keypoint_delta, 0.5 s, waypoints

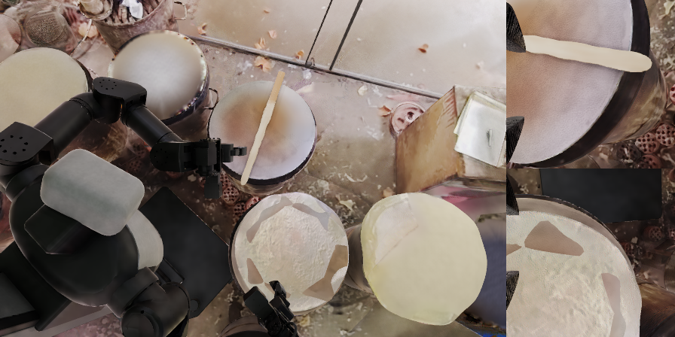R 34 1113 -103, -19 91 37, 76 -10 64, 54. L -69 1119 352, 22 91 36, -97 20 11, 61. Camera 1262, 0 97 25, 100 0 0

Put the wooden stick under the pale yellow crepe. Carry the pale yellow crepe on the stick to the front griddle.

R487505497503503485489506488 L535510473499486526487505506
